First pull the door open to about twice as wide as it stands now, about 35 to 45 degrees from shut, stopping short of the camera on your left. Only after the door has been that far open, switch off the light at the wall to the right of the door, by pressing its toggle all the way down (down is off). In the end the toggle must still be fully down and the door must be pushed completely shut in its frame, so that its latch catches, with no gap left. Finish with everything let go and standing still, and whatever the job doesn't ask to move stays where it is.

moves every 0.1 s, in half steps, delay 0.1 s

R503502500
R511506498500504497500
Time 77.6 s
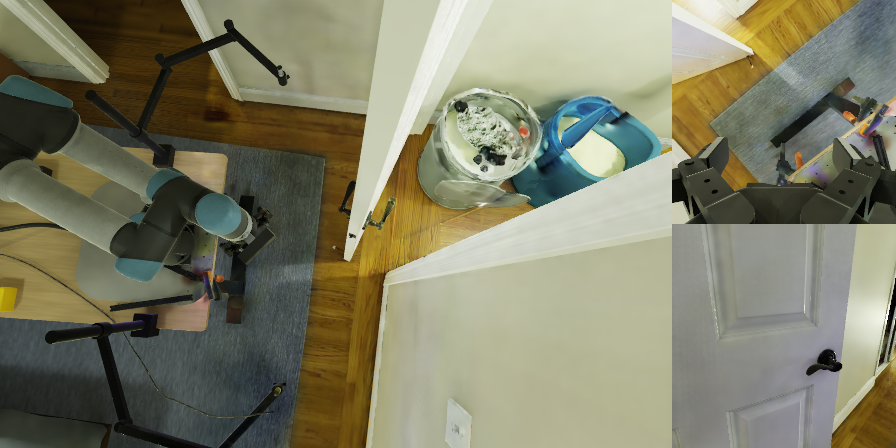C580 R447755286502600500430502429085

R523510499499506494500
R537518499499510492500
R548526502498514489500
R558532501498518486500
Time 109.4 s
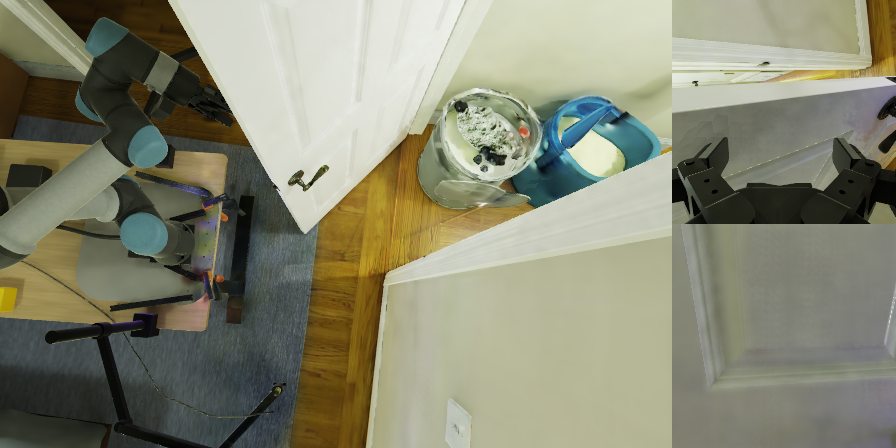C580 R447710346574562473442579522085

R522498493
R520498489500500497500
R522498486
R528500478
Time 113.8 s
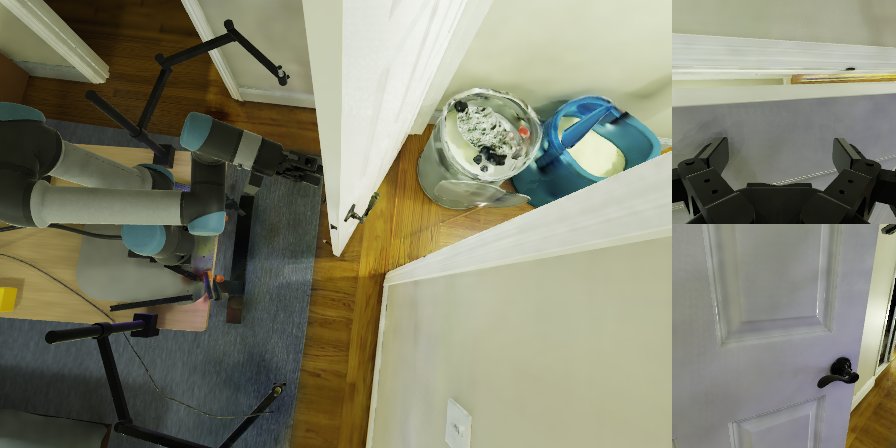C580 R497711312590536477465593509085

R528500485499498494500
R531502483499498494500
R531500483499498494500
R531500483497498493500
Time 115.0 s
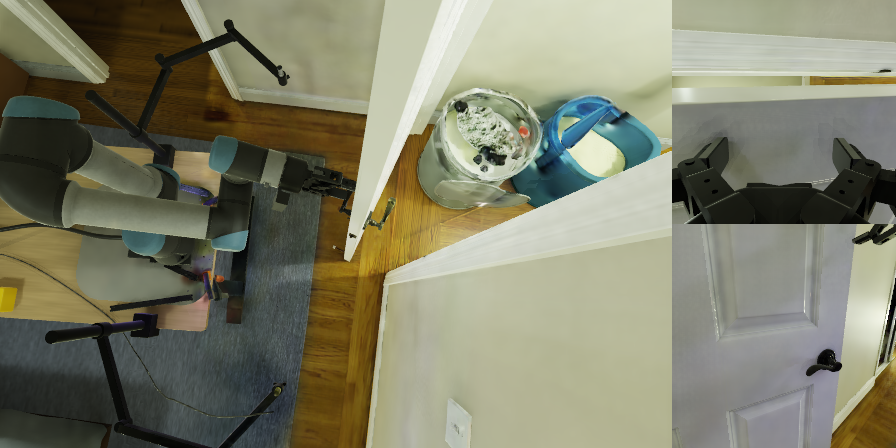C580 R513712305594526480475597506085

R531498483497498493500
R530498485499498494500
R526500487499498494500
R528498488499498494500
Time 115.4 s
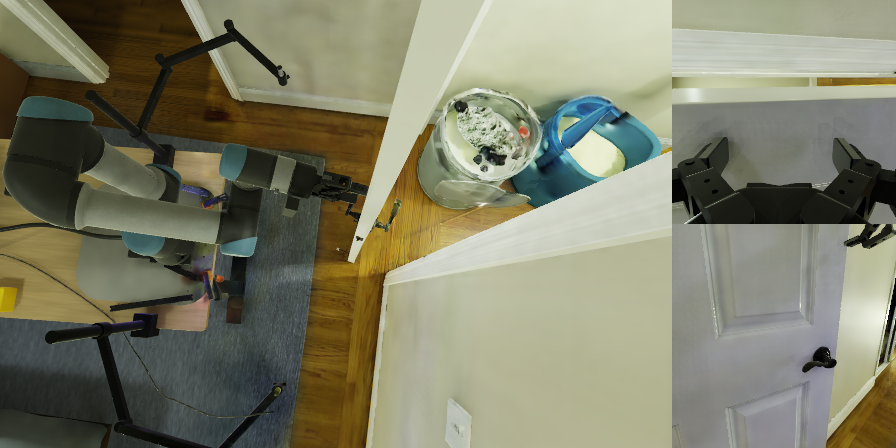C580 R518712302596523481478597504085

R529498486499498494500
R532498486499500494500
R532500486499498494500
R534500487499498494500
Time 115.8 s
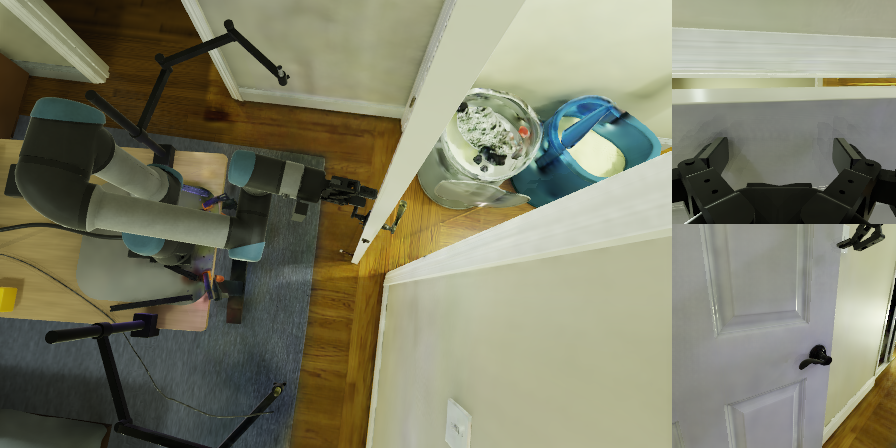C580 R523712301596519482481598504085

R533498484499498494500
R533498484499500494500
R526498487499500494500
R527498490499498494500
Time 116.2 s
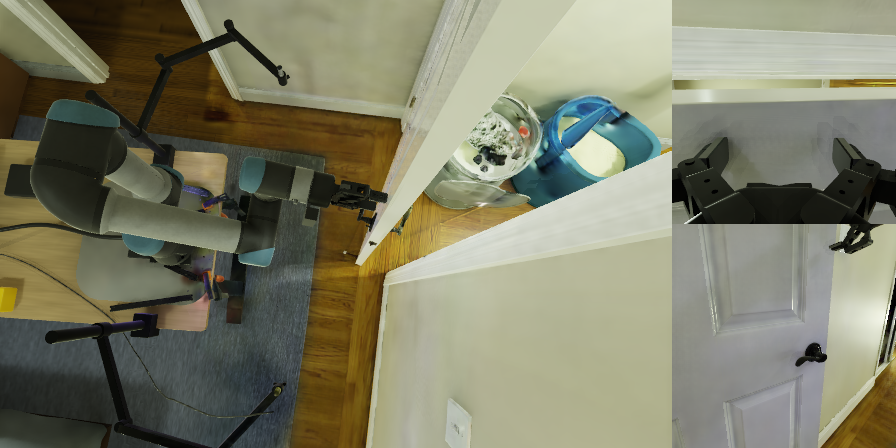C580 R529712299597516483484599503085

R530498489
R534500487499498494500
R534500487
R534500487497498493500
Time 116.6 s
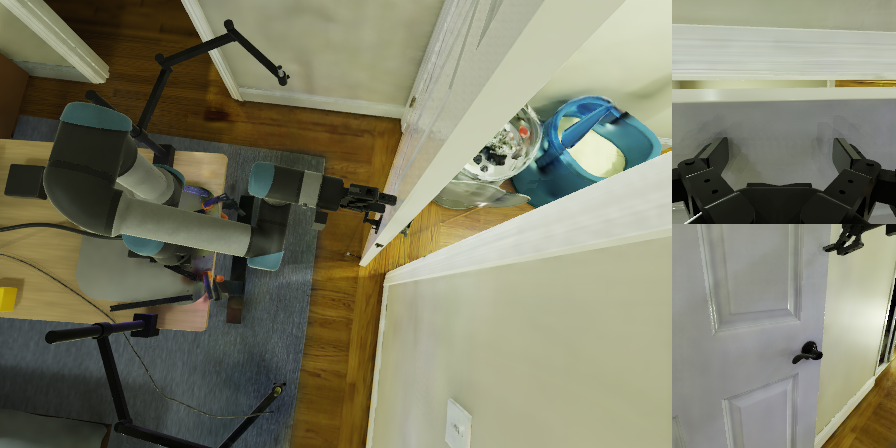C580 R534712297598513484487599503085

R534498487499498494500
R534500487499498494500
R525498488
R527500490498500496500
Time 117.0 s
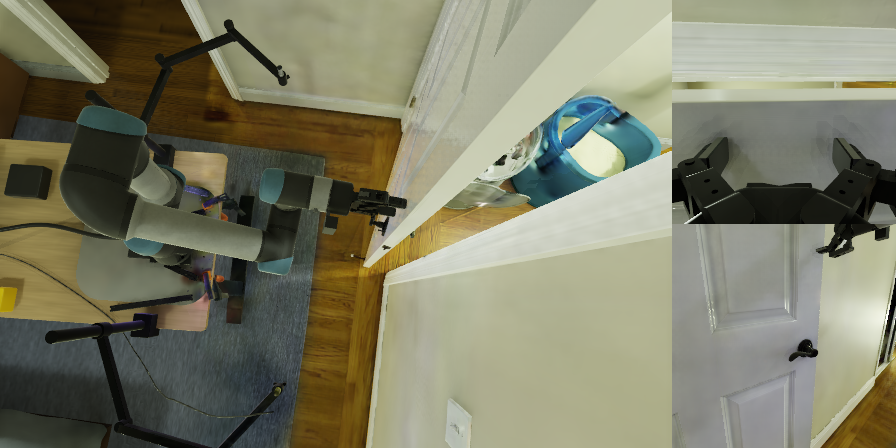C580 R539712295598510485490599502085

R527498490499498494500
R534500490
R532498489501498496500
R535500488
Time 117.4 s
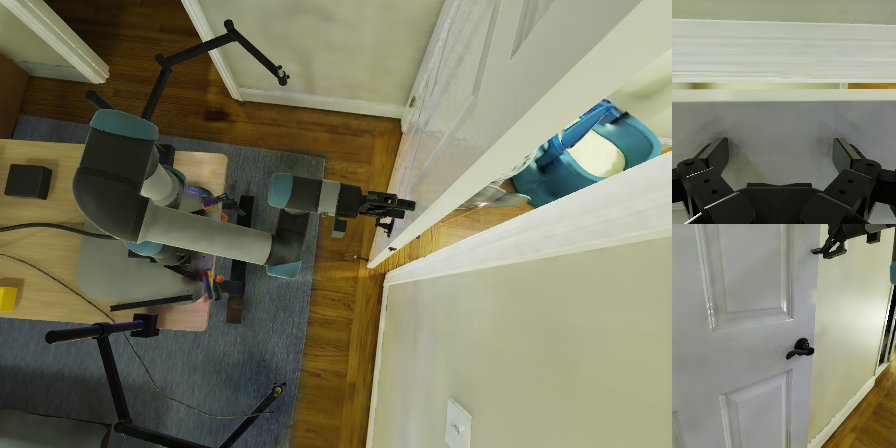C580 R544712294599507486493600501085

R534500487499500494500
R534500487
R527500490498498496500
R529500491
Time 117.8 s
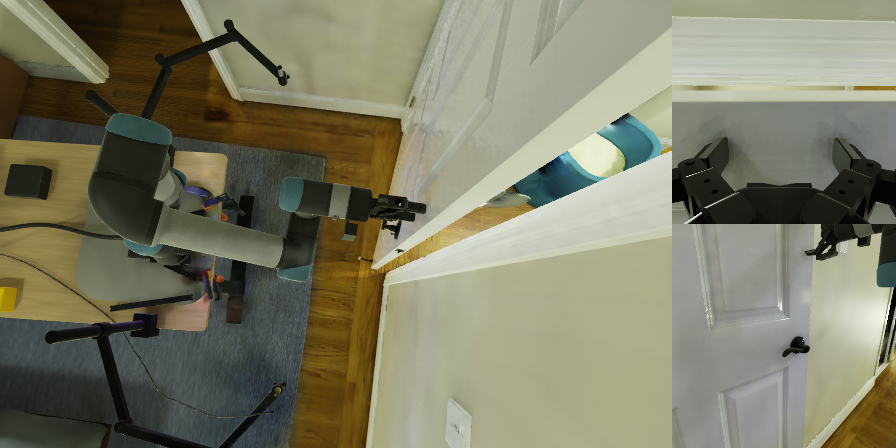C580 R550712293599505487495600501085

R530500492500498497500
R534500490501500496500
R534502490
R534500490498500496500
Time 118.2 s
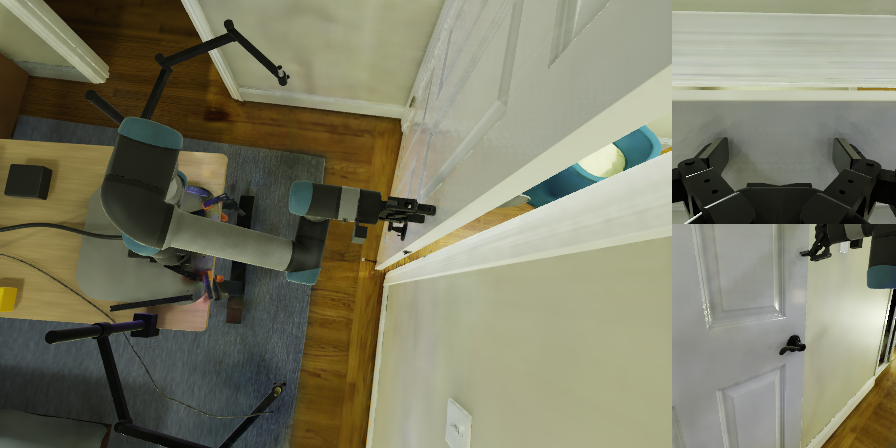C580 R555712292599503488497600501085

R534500490
R531500490500498497500
R529502491
R526502491
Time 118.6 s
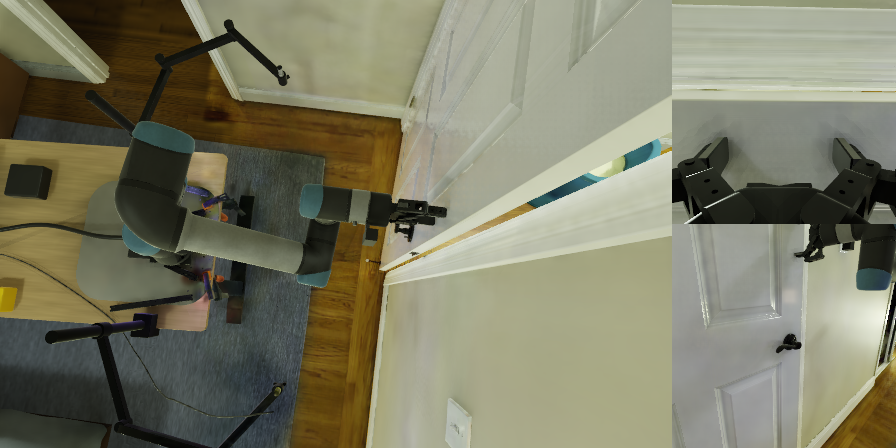C580 R561711291599501488499600500085

R525500493
R522500493
R522502493
R519502494
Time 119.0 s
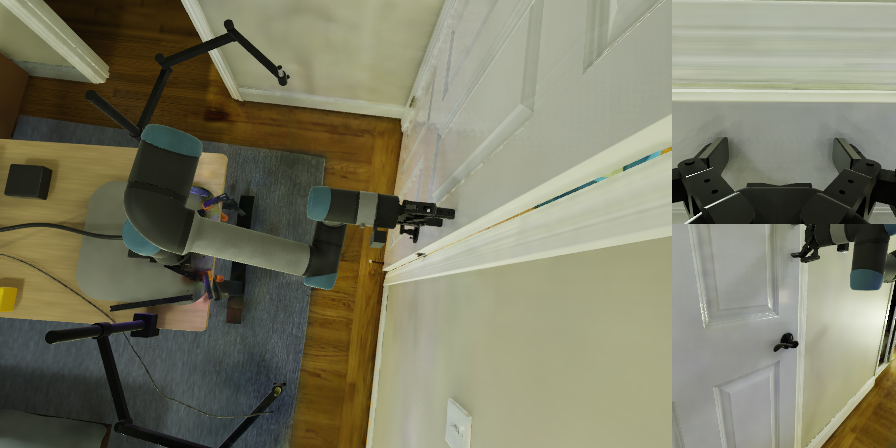C580 R565711290599501489499600500085

R518502495
R515502496
R515502496
R514502498
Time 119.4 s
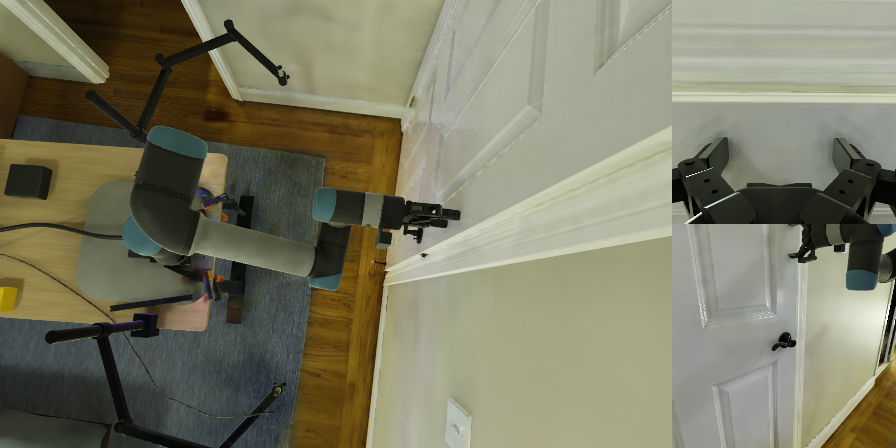C580 R568711289599501489499600500085

R512502496
R511502498
R511502498
R511502498
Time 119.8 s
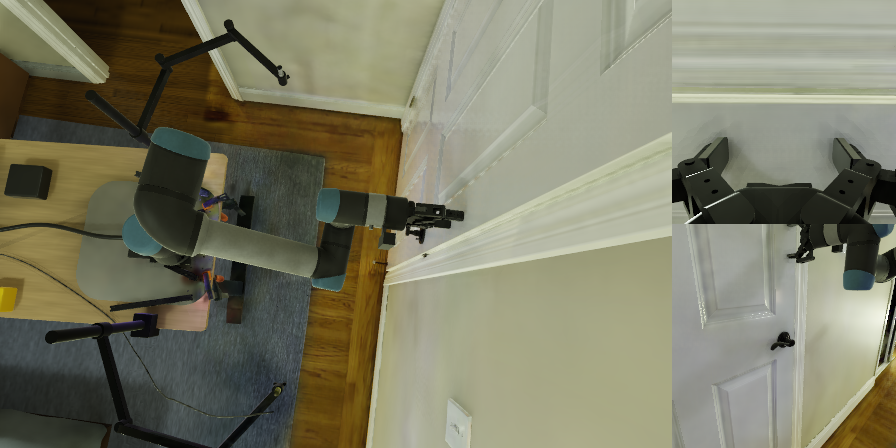C580 R570711289599501489499600500085

R508502499
R508502499
R508502499
R508502499
